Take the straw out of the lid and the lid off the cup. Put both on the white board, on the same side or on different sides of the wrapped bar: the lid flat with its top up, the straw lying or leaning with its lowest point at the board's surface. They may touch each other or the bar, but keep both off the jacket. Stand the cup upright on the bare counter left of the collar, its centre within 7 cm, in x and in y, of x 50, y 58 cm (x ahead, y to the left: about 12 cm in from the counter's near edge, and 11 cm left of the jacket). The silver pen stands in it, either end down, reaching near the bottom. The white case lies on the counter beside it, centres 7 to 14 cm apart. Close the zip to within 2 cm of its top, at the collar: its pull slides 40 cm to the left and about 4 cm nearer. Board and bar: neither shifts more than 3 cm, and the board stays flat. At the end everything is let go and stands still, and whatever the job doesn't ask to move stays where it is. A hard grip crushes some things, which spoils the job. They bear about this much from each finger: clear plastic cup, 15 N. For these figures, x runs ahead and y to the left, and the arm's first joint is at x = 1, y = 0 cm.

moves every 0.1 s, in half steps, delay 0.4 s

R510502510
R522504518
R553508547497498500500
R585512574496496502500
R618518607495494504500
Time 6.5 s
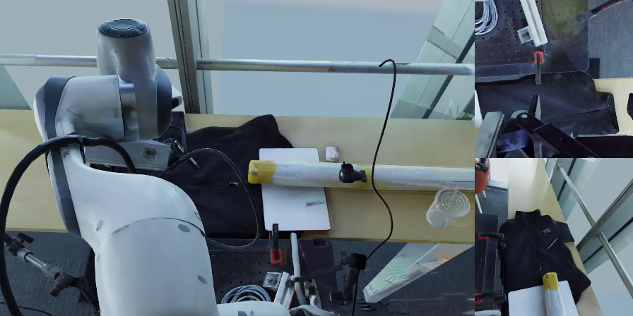C558 R452696357489598484401490505089e493617253

R638520631494492505500
R649524643492490504500
R652524649492490504500
R653526651492488504500
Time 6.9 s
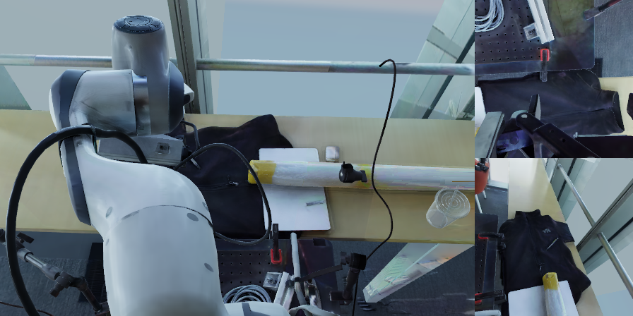C558 R460697361489598483401490505089e493616257

R656526651495488504500
R658526650495486504500
R661526647497486505500
R664526642498486503500
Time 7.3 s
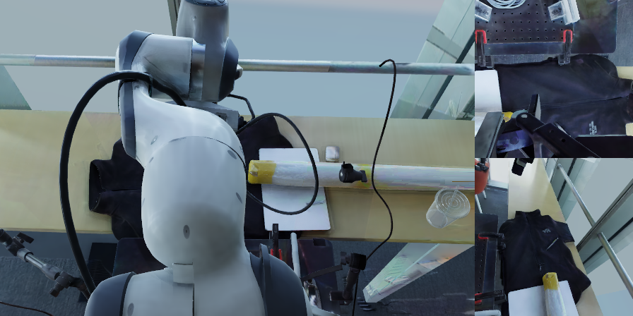C558 R481701379487597480401487502089e493613274

R669526636498484503500
R672526628498482506500
R673524622500480507500
R677524617503480510500
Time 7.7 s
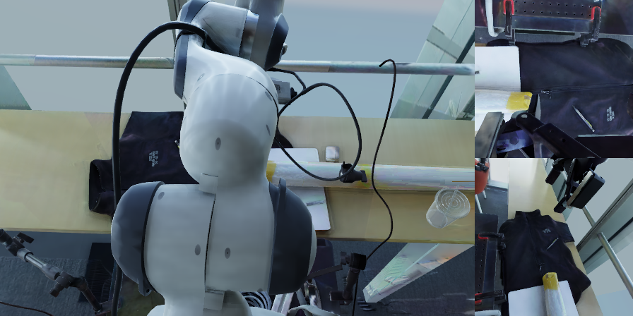C558 R504706398485597479401484497089e497614297

R678522613506480512500
R681516600513480516500
R688512588518480520500
R693496560525484520500
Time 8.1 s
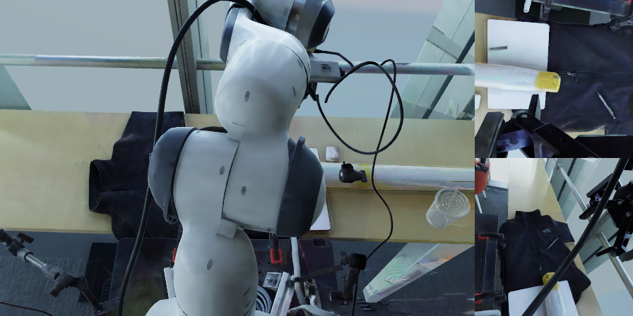C558 R530711415485597479402482489089e503622317

R696480535531488519500
R692472498536494515500
R686468469538500512500
R674490444540502506500
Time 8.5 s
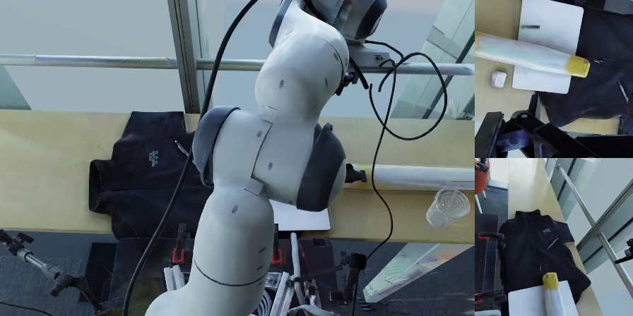C558 R557715427480597484405477479089e515633332

R668512432542506500500
R656546424539506496500
R644568418536504494500
R633584415535504493500
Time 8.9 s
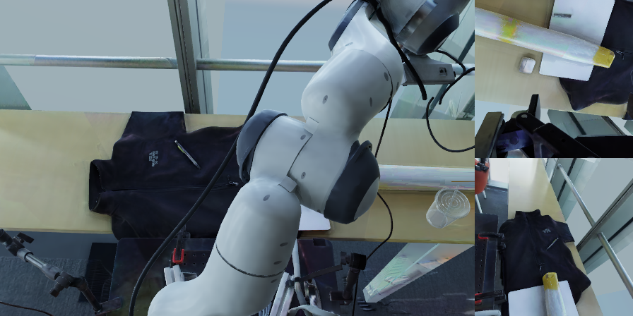C558 R587714424473596500407474473089e528641332

R627590416533502491500
R627600420531502490500
R629610424530500489500
R628614433529500491500
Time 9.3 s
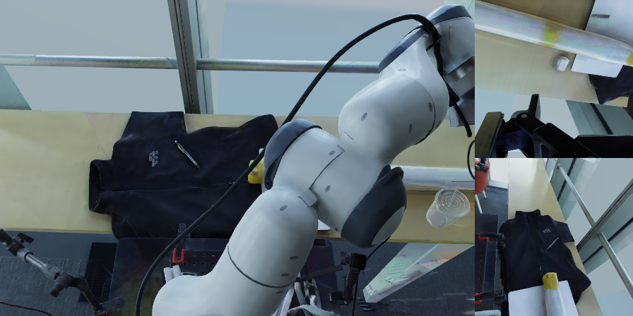C558 R613721413475595518406481472089e537641326

R626616442529500491500
R617606455526500491500
R612594466524498490500
R597572480521498491500
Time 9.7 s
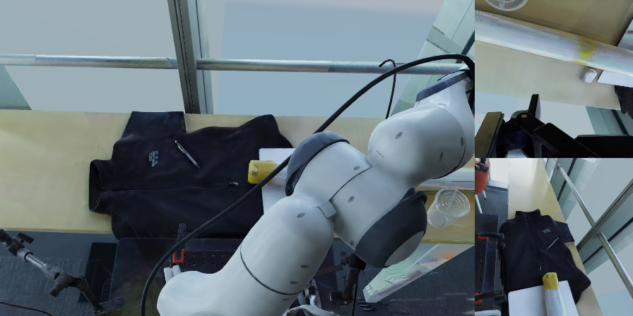C558 R633737398479593532405489471089e545644321

R586556489519498491500
R568536501515498493500
R553520508513500495500
R538506515511500495500
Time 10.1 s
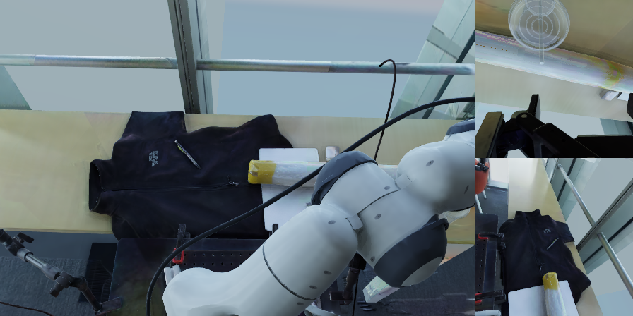C558 R648755387482590541405494471089e555654318

R528496515509500494500
R521492515508498496500
R517490514508500496500
R516490511507500497500
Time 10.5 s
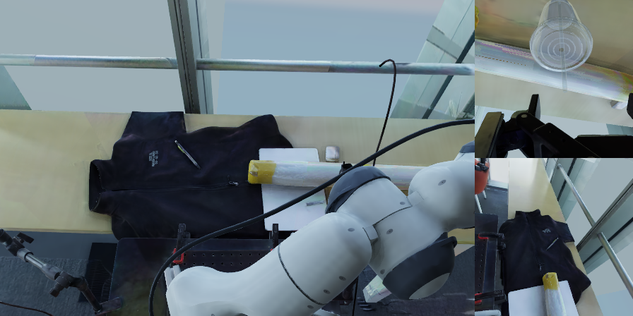C558 R655763384483588545405497470089e561661316

R515492510507500497500
R514494508507500497500
R509498504
R506500502
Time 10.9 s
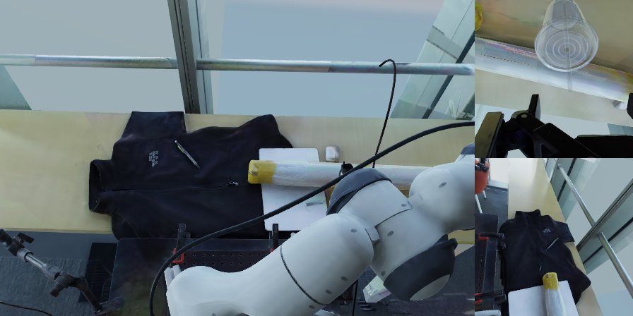C558 R656763385484588545405498470089e561663316

hold
hold
hold
hold
